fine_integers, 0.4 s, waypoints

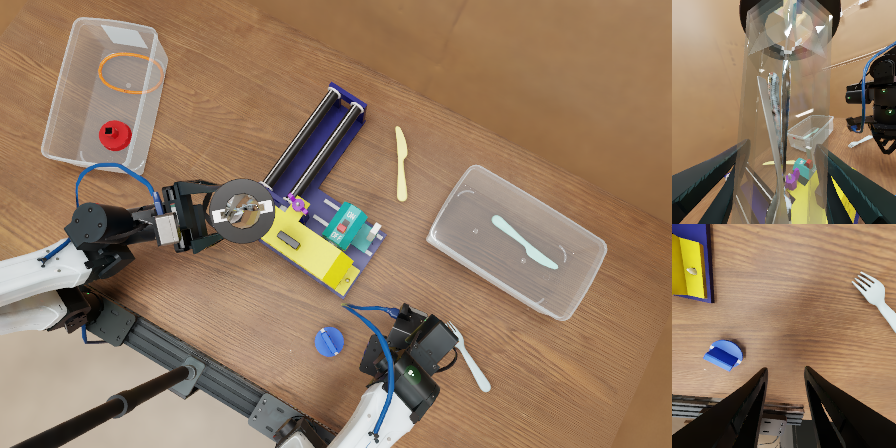R 222 -320 101, 1 0 -100, 14 -99 0, 39. L 307 21 293, 59 -79 18, -74 -61 -27, 65. Camera 271 -180 959, 14 8 -99, 49 -87 0
22230,-31972,10075,31298,2153,151,3913,30689,2136,29257,14333,-9933,19873,6452

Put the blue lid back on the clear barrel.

19958,-27562,9724,30280,8621,-38,4008,30705,2152,29252,14339,-9927,19874,2418
